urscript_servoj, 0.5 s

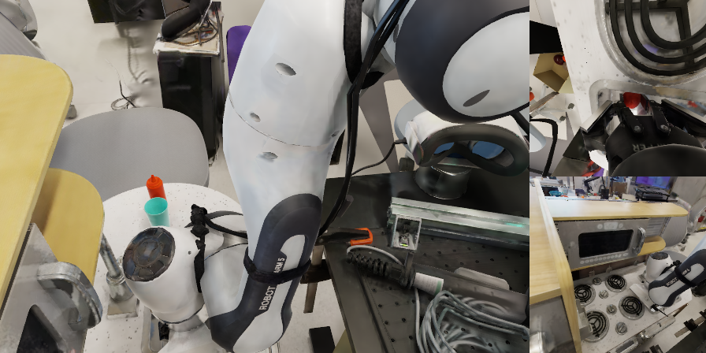R joints -2 65 -4 -100 -19 157 95, 552 -77 -40, -12 -15 -98, 98 13 -14, 42. Camera 487 277 697, -7 -71 -70, -99 10 0
servoj([-0.0427, 1.1376, -0.0709, -1.7367, -0.3240, 2.7341, 1.6621])
rq_move(133)

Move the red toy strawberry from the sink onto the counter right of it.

servoj([-0.0426, 0.9766, -0.0795, -1.9030, -0.3288, 2.7425, 1.6510])
rq_move(250)
